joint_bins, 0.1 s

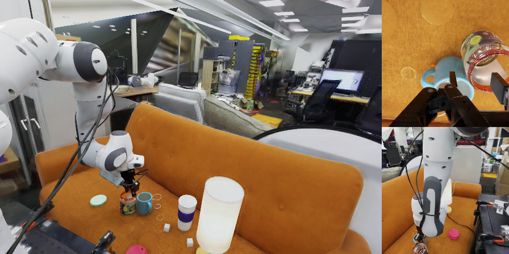R joints 16 61 -3 -114 13 181 13, 542 95 158, 10 -2 -99, 20 98 0, 48. Camera -75 -454 820, 87 34 -34, 39 -92 7

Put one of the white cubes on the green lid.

126 130 126 129 133 129 134 141
